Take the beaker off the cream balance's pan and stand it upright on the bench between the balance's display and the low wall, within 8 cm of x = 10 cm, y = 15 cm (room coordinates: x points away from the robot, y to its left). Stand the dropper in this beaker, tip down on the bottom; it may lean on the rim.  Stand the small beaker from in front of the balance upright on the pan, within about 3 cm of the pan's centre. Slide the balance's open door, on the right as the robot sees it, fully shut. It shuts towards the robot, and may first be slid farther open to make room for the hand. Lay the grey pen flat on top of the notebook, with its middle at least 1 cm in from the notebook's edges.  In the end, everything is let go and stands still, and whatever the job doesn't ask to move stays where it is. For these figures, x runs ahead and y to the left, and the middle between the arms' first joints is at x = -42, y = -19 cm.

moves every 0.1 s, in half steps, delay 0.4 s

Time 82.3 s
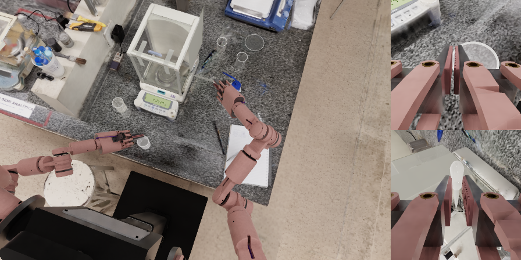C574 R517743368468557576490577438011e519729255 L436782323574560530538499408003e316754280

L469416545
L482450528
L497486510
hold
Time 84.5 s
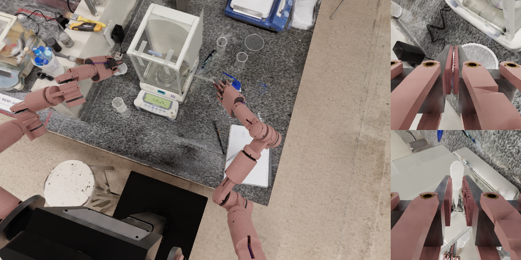C574 R517743368468557576490577438011e519729255 L416750397526576560534551421002e342721332

hold
L501502502e500498500
L504506511495500498500e504496501
L507512521489500493499e509494501
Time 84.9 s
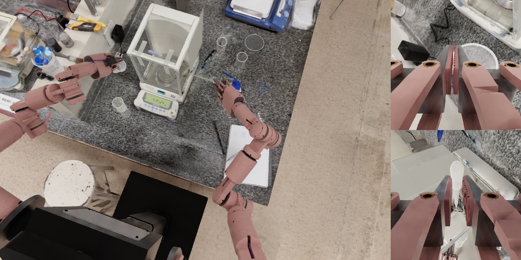C574 R517743368468557576490577438011e519729255 L416749398525576560534551421002e343719332

L514516529485498488500e513492502
L520522533480498486500e520490502
L525526536476498481499e522488501
L533526533476498475500e523488500
L540526528473498467500e525488498
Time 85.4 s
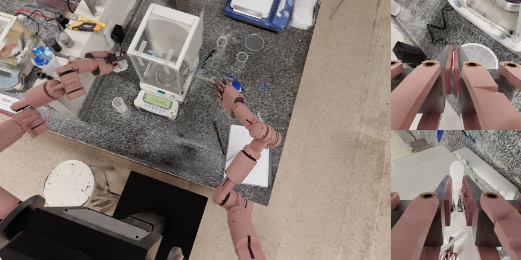C574 R517743368468557576490577438011e519729255 L417751401527578556535546418002e344719332

L549522523471496461500e527486499
L555522517471494459500e529484498
L562512512471492455500e529484498
L562508508473490454500e528486496
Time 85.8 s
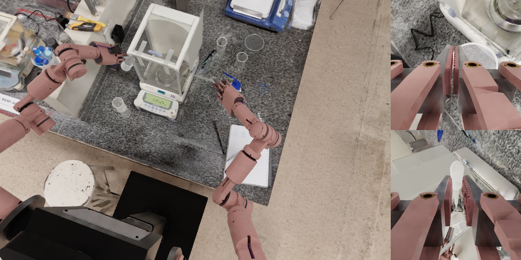C574 R517743368468557576490577438011e519729255 L424757409540581542542524412002e348716332

L561504504476488457500e528488494
L556506501478486461499e523490494
L552502496479488465499e521490495
L543502495484490472499e520490495
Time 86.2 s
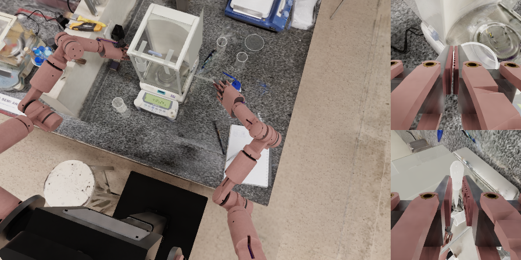C574 R517743368468557576490577438011e519729255 L436761412564572528548491413002e354714332

L530502496489492481499e513494495
L518502496492494490499e508498497
L506502498e502498499
hold
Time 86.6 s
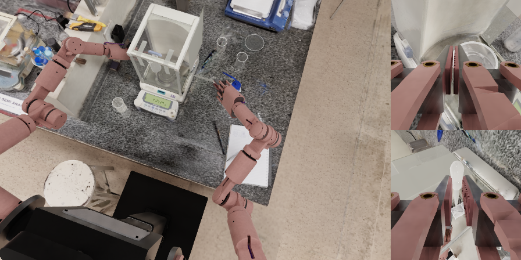C574 R517743368468557576490577438011e519729255 L447762412580556524549464421002e359712331

hold
hold
hold
L503500501
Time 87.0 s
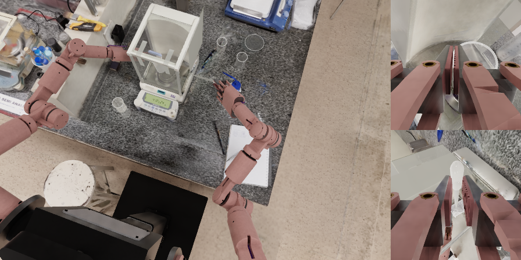C574 R517743368468557576490577438011e519729255 L451762411583551524549457424002e361711330

L504502501
L504502501
L504504499501502497499
L504502499
L503502501
L504502501
